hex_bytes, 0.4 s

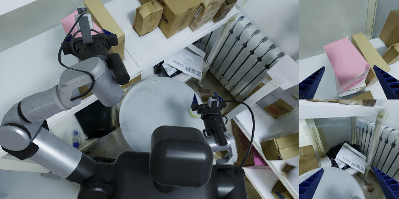R 303 1029 416, -8 27 96, 100 -1 9, 103. L -197 603 462, -31 39 87, 95 10 29, 103. Camera 1416, 2 94 35, 100 -2 0

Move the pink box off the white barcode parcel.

8008008008008008000007FD84280DA0E7AB6DD000
